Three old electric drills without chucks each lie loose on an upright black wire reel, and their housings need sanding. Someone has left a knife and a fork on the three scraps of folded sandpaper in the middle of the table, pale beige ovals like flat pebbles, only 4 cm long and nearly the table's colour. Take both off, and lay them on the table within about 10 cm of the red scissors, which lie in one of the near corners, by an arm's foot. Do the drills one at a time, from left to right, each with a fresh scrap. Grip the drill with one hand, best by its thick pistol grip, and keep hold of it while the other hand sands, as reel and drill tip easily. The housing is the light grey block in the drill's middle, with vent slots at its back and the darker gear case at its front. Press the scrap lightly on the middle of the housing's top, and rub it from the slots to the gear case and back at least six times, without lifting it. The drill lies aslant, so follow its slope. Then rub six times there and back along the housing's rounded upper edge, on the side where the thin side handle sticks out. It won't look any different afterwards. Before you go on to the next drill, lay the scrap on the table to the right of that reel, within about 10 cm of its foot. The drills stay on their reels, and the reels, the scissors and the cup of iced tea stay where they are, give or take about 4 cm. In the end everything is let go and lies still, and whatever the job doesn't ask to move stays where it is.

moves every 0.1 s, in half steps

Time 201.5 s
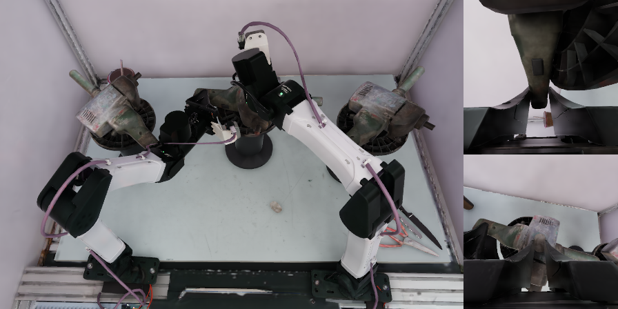C558 R512662406499547588599487508024 L477682412553506585512598486039

R511534531487506490490
R510534533486506492490
R507536533485504493490
R505536529487504494490
R506536528487504494490
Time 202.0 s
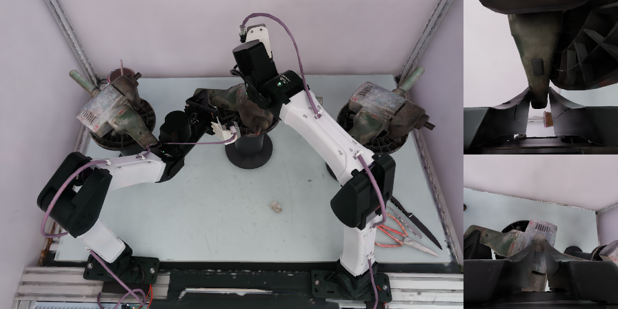C558 R514663411503550586599485506024 L477682412553506585512598486039

R506536528487504494490
R505538529485504496490
R505538529485504496490
R505540529484504495490
R505540529484504495490
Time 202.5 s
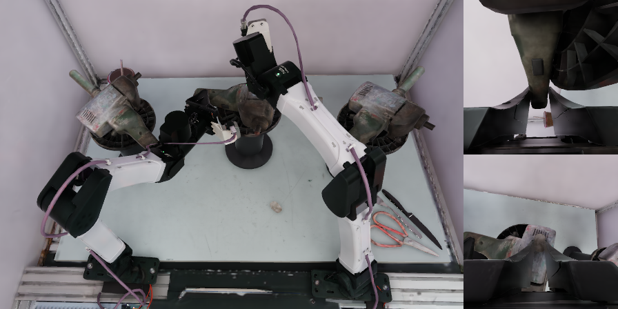C558 R515665416505553584599484504024 L477682412553506585512598486039

R504538521485504496490
R502534504490502497490
R499530489494500498490
R495528481
R495526473497498498490
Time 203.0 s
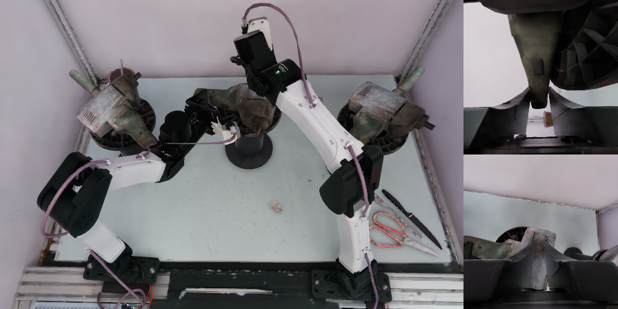C558 R515665417505553585599485504024 L477682412553506585512598486039

R496526469495498496490
R494524462497496495490
R493524461495496493490
R491526463495496493490
R492526465495498493490
